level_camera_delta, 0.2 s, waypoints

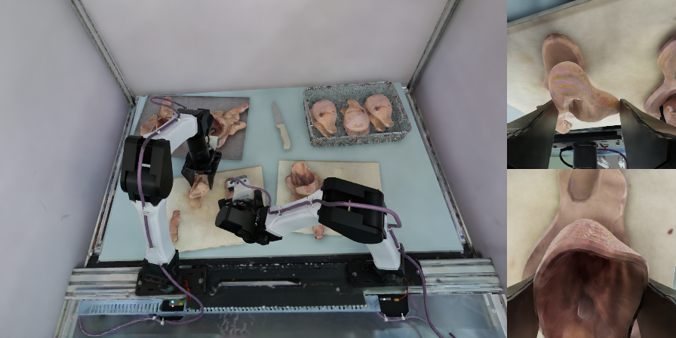R -95 904 411, -26 56 79, 96 4 29, 76. L -224 880 498, -2 99 -15, 98 -1 -18, 57. Camera 931, -5 85 53, 100 6 0

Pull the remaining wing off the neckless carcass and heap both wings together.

R511517493494498493477 L481499480494495503481
